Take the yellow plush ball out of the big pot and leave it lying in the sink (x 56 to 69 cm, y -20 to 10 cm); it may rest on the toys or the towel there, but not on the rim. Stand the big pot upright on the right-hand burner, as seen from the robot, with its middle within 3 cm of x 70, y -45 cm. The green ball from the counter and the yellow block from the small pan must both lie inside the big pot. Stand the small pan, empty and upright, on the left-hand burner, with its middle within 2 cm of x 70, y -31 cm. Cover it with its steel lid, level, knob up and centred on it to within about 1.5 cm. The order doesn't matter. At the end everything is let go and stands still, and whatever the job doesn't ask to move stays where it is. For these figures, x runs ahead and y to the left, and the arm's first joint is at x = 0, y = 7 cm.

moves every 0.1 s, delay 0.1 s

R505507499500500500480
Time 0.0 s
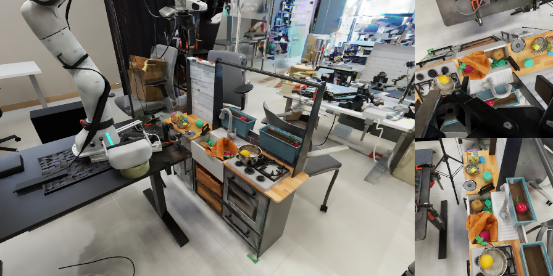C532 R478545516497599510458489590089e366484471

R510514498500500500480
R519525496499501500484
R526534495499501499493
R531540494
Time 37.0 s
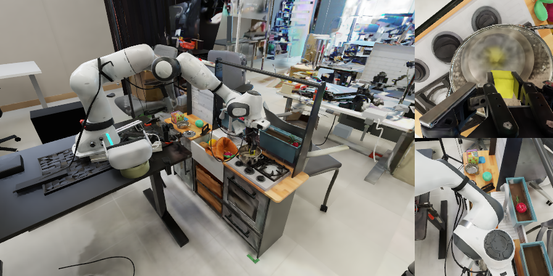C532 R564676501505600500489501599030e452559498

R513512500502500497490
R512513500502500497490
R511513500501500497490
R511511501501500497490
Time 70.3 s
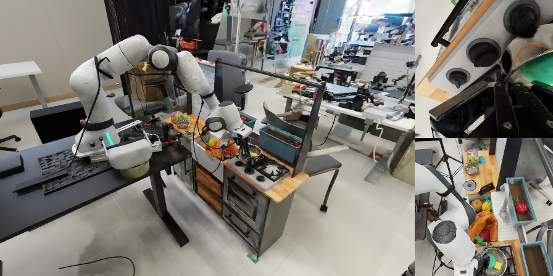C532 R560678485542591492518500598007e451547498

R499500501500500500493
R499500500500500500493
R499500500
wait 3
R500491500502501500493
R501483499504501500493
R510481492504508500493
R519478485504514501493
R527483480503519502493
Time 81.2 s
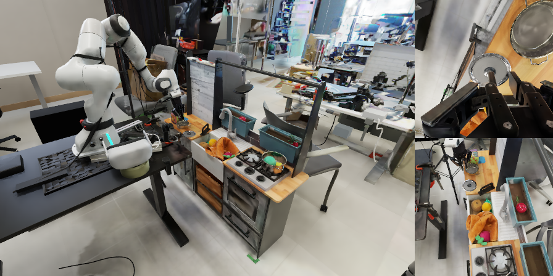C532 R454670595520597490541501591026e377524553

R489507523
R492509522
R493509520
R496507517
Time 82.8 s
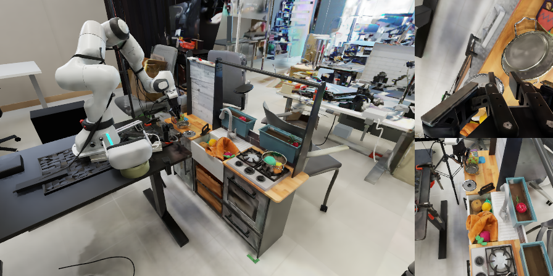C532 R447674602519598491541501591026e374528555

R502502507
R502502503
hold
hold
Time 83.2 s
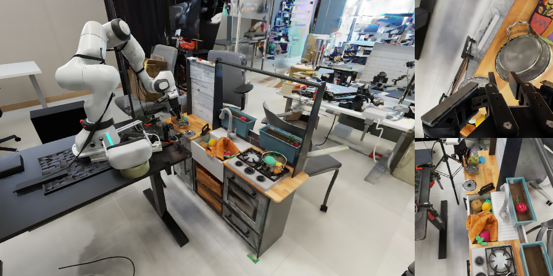C532 R448675605519598492540500591026e375529556

hold
R499499499
R499499499
R499498499
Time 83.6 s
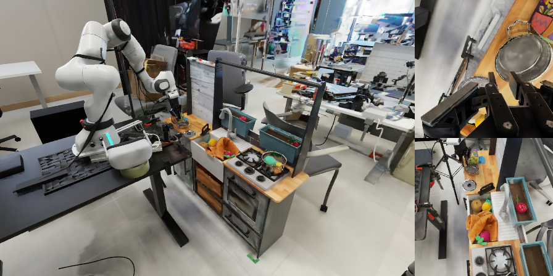C532 R448675605519598491540500592026e376529556

R499498499
R499498499
R499498499
R499498499
R500506499
R501514498500501500500
R503525498500502500500
R505532498500503499500
R508532500501503499500
R508530503
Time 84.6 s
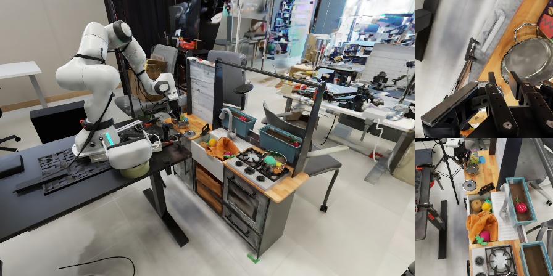C532 R447680603517598489542502591026e377532557

R508527505502501498500
R507520506503501498500
R506518507503501498500
R505516506503501498500
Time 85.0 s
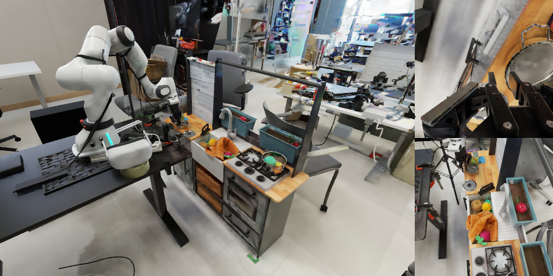C532 R448686602517598488543503590026e378537559

R505515506503501499500
R505515506503500499500
R505516505503500499500
R505515505503500498500
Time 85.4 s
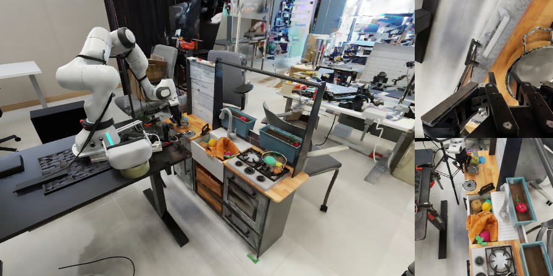C532 R447689602517598488543504590026e379539559

R505513505503500498500
R505510505503501498500
R505508505503501499500
R505506505503501499500
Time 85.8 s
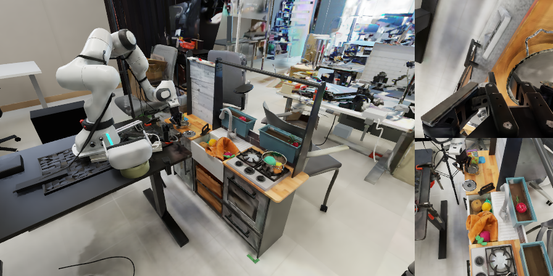C532 R447691602518598488542503590026e379541560

R505505505503501499500
R504505504503501499500
R504505503
R503504502
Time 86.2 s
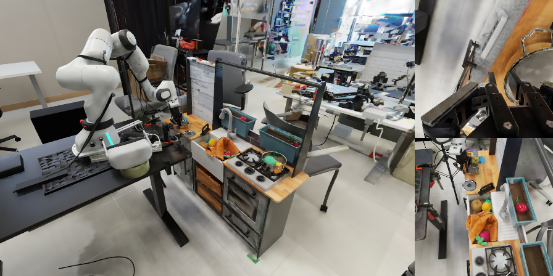C532 R448691603518598489544502590026e379541560

R502503501
hold
hold
hold
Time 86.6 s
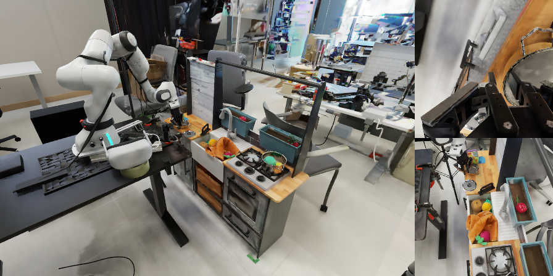C532 R449693603519598490544501590026e380543561

hold
hold
hold
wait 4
R499499499500500500474
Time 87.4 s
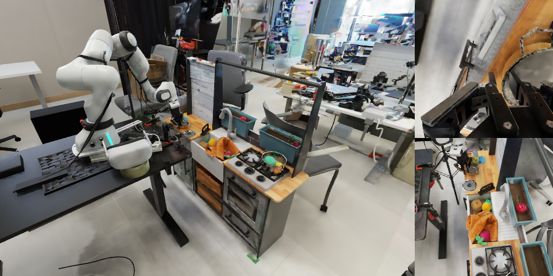C532 R449693604519598491543500590026e380543561

R499499499500500500474
R499499499500500500477
R499499499500500500486
R499499498500500500492
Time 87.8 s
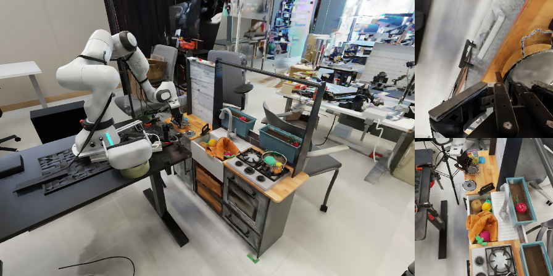C532 R449692604519598491543500590008e380543561

R499500498500500500492
R499500498500500500492
R499500498
R499500498
R499500498
R499500498
R500491496
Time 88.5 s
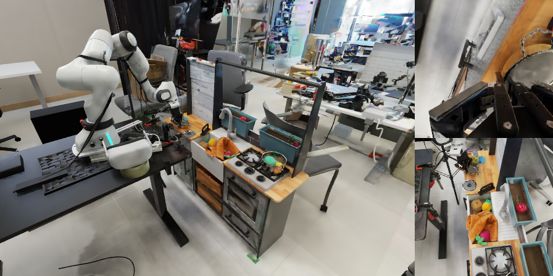C532 R449692604519598491543500590008e380542560

R501482495502500499492
R502468494503500499493
R504456494505500498493
R506447493506500498493
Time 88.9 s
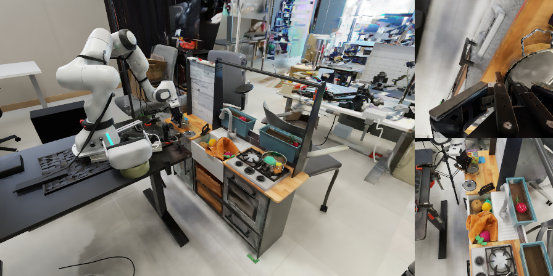C532 R450689603520598493543498590007e380539559

R508443490506500497493
R514449481505499498493
R519458474504498498493
R525471468503497499493
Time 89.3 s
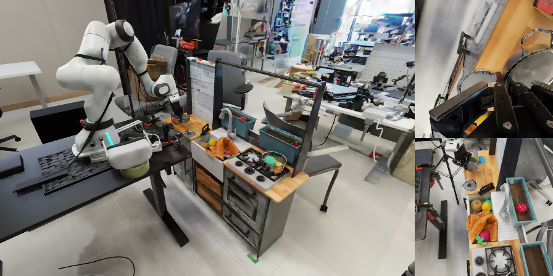C532 R453676600522597498542492590007e381528555

R530482465502497499493
R532489466502497500493
R533492468501497500493
R533493470501497501493
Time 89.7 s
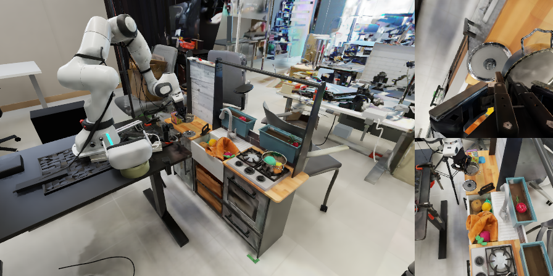C532 R462672588523597500539491592007e388522550

R533493471502496500493
R533492472502496500493
R534492472502496500493
R535492472501496500493
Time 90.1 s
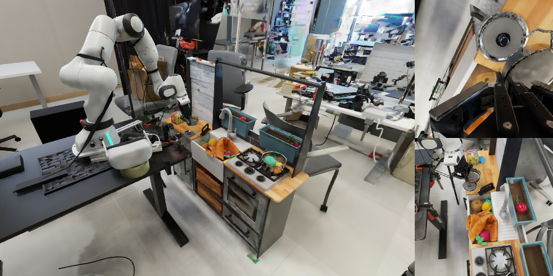C532 R472672577523597501537491593007e399520546

R535492472501496500493
R536493472501496500493
R536494472501495500493
R537494473501495500493
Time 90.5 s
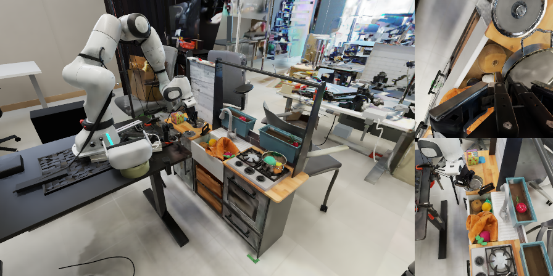C532 R482672567522598502534491594007e409519540

R538495473501495499493
R540495475501496499493
R541496476500496499493
R543496477500496500493
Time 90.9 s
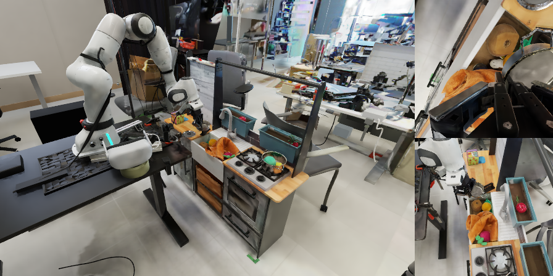C532 R492671556522598503530490595007e418518532

R544497478500495500493
R544499477501495500493
R544501477500496501493
R544503476500496501493
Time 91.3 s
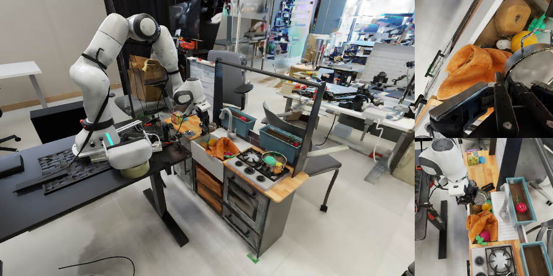C532 R503669548523597504526490596007e425519525

R545504476500496502493
R545506476500495502493
R546507476499495502493
R546508475499496501493
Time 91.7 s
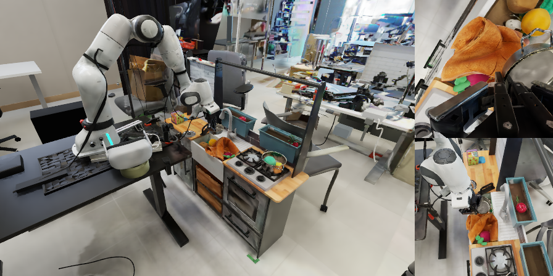C532 R514668539523597506523489597007e431520518

R546509475499496501493
R546509475499496501493
R546510475499496501493
R547509474499496501493
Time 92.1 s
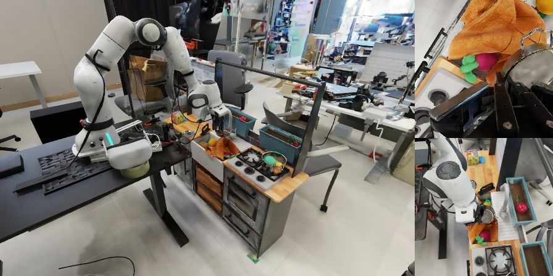C532 R526668530523597506520489597007e436522511

R547509474499495502493
R547510474499495502493
R547510474499495501493
R548510473499496501493
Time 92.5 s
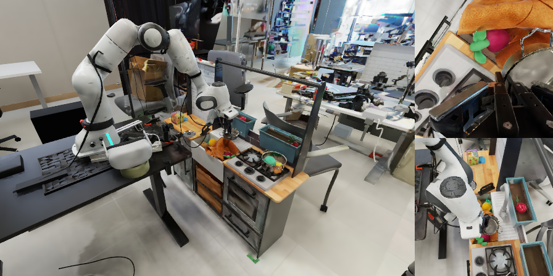C532 R537667521523597507516489598007e441526505

R547511473499496501493
R547511473499496501493
R547511473499495501493
R547511473499495501493
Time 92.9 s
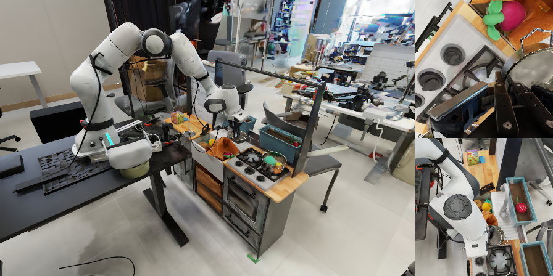C532 R549667512523597508513488598007e445532499

R548511472499495502493
R548512472498496502493
R548513472498496501493
R541524479498496501493
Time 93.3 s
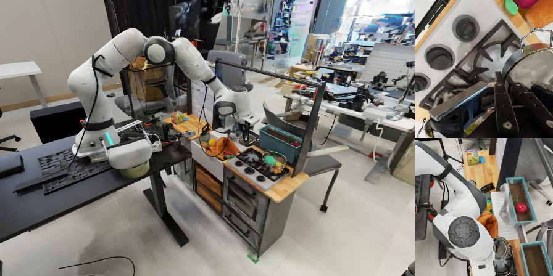C532 R560667503522597510510488599007e449539493

R532533485498497501493
R524537492498497501493
R517537498498498501493
R512533501498498501493
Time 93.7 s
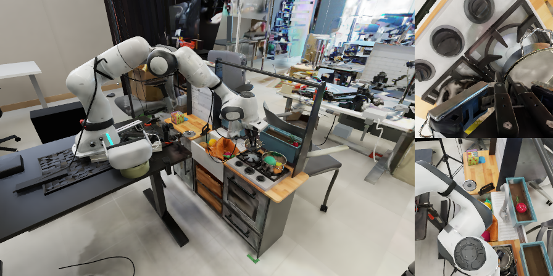C532 R568672497522597510508488599007e452549490

R509528502498498501493
R507523501498498501493
R506520500497499501493
R505516500497499501493
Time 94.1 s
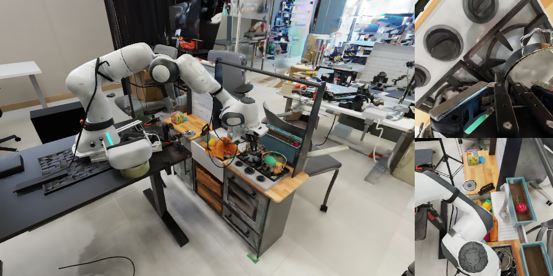C532 R569679498522597511507487599007e453557490

R504516500497499501493
R504516500497499501493
R503517500497499501493
R503516500
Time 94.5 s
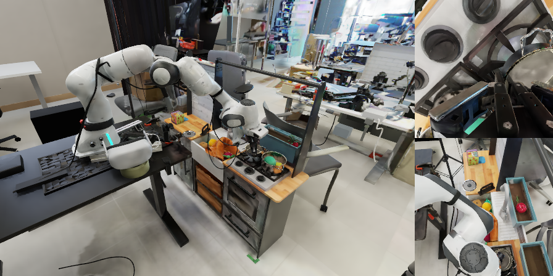C532 R569681498522597511507487599007e454559490

R503514499
R503511499
R503509499
R503508499
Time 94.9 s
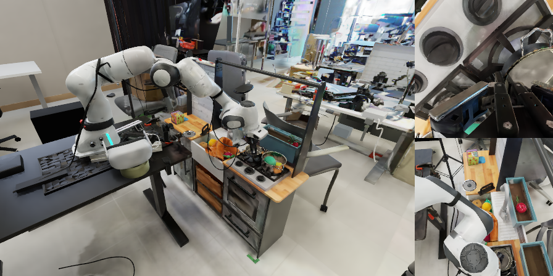C532 R569682498522597511507487599007e454561490

R503508499
R503508500
R503505500
R503502500
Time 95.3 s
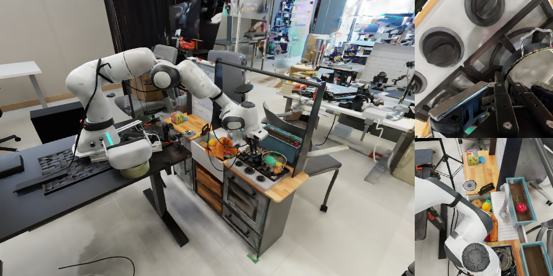C532 R569685498521597510505489599007e454563490

R502499499
hold
hold
hold
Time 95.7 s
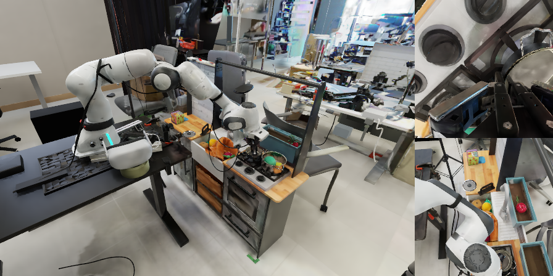C532 R570685498521597509506490599007e454564490

R499499502
R499499502
hold
hold
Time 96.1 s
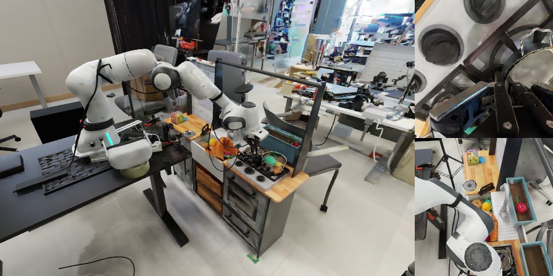C532 R570685498521597508506490599007e454564490

hold
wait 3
R499499500501500500518
R499499500501500500518
R499499500501500500517
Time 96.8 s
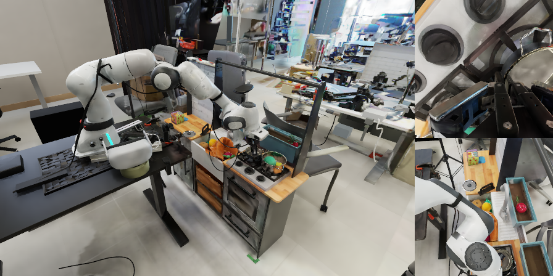C532 R570685498521597508506490599012e454564490

R499499500501500500509
hold
hold
hold
hold
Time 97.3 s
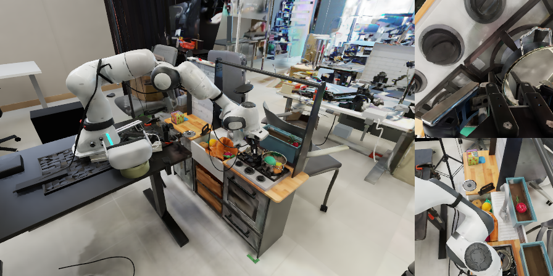C532 R570685498521597508506490599025e454564490

hold
R499499502
R498499501
R497491500
R496482499
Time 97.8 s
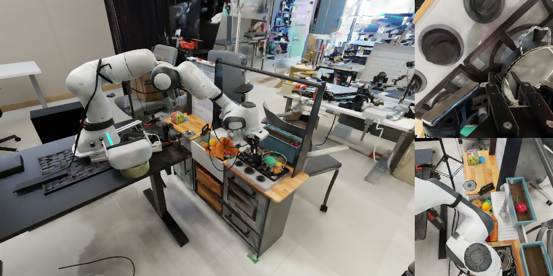C532 R570684498521597509507490599025e454564490

R493469500
R490459501
R480464510499498500511
R470472519499497501511
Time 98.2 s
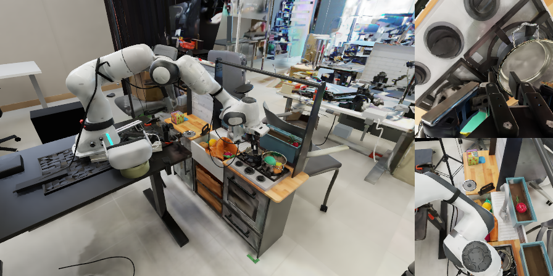C532 R570677498521597509507489599026e453556490

R461485527498497501508
R457494531497497500500
R456498531497497500500
R456499529497498499500
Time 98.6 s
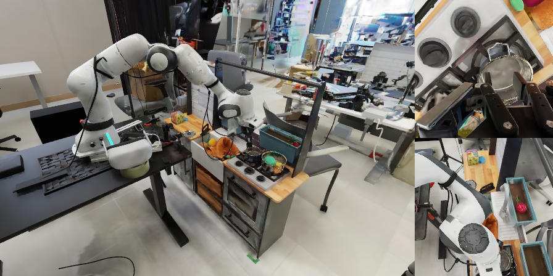C532 R560672506519598510503490599036e451544494

R458498526497498499500
R460496525
R461495525498499499500
R462494526498500499500
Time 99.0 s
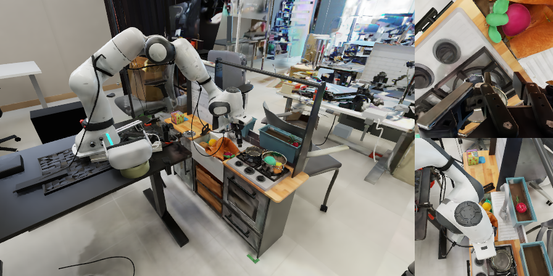C532 R548673516518598509499491600036e447537499

R463494526498500499500
R464495527498500499500
R465495527497500499500
R466495526497500498500
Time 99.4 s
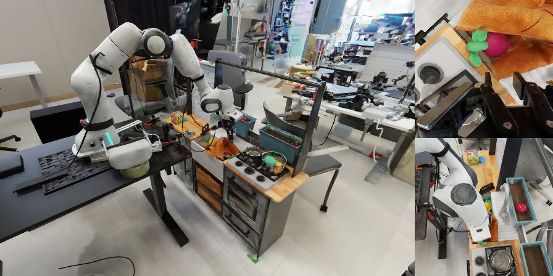C532 R536673526516598509496492600036e443531504

R467495525497499498500
R468495525497499498500
R469495524497500498500
R470495524498500498500
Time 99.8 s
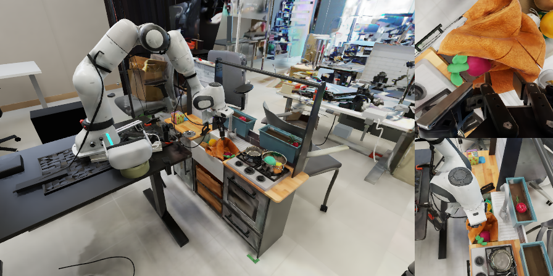C532 R524673536515599508493494600036e439526510

R470495525498500497500
R471495525498500497500
R471495526498500497500
R472494526498500498500
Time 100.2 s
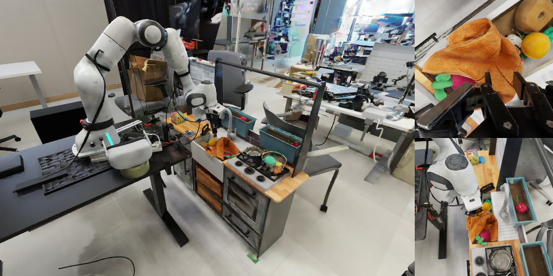C532 R512673545514599507490495599036e434523516

R472494527498499498500
R473494527498499497500
R474495527498500497500
R474495528498500497500
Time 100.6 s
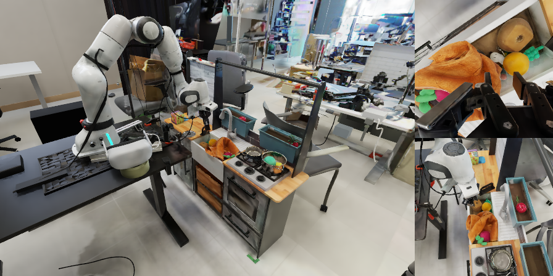C532 R500673554513599506486496599036e428520522

R474495529498500497500
R474495529499500497500
R475495529499500497500
R475495529499499497500
